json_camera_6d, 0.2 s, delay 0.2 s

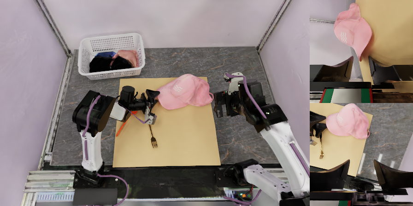R 285 12 843, -17 -24 96, 96 -25 11, 81. L 10 -27 1065, 91 -10 41, -22 73 65, 51. Camera 963, -2 -48 -88
{"right": {"position": [0.285, 0.012, 0.843], "rotation": [-0.216, -0.937, -0.274, 0.961, -0.254, 0.111], "gripper": 0.081}, "left": {"position": [0.010, -0.027, 1.065], "rotation": [0.360, 0.682, -0.637, -0.217, 0.725, 0.653], "gripper": 0.051}}

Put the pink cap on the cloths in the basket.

{"right": {"position": [0.285, 0.012, 0.843], "rotation": [-0.216, -0.937, -0.274, 0.961, -0.254, 0.111], "gripper": 0.082}, "left": {"position": [0.030, -0.041, 1.068], "rotation": [0.393, 0.678, -0.621, -0.213, 0.724, 0.656], "gripper": 0.050}}
